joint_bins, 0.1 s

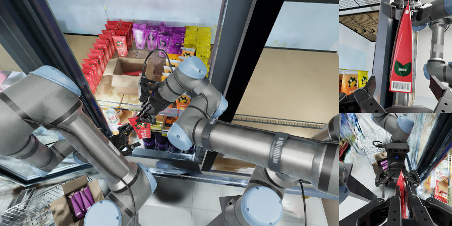R joints -39 -82 -124 -32 115 -35, 334 130 266, -2 64 -77, 100 4 0, 11. L joints -42 -127 -127 -138 46 -164, 332 144 148, 9 -92 38, -99 -6 9, 87. Camera -102 40 928, 56 -3 -83, -8 -100 -2

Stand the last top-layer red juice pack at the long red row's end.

128 133 137 114 128 128 0 128 128 128 128 128 128 254
